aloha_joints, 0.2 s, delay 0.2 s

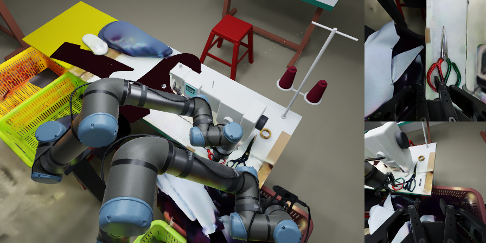R joints -148 -106 -108 -52 127 -62, 322 -661 144, 56 26 -79, 16 -96 -21, 60. L joints -139 -132 -74 -70 94 -141, 384 -402 29, -1 15 -99, 100 3 -1, 30. Camera -122 -581 1189, 43 32 -85, 59 -80 0
[-2.422, -2.311, -1.284, -1.224, 1.637, -2.454, 0.35, -2.586, -1.856, -1.888, -0.905, 2.211, -1.084, 0.69]

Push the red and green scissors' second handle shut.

[-2.435, -2.191, -1.294, -1.330, 1.630, -2.467, 0.68, -2.586, -1.856, -1.888, -0.905, 2.211, -1.084, 0.68]
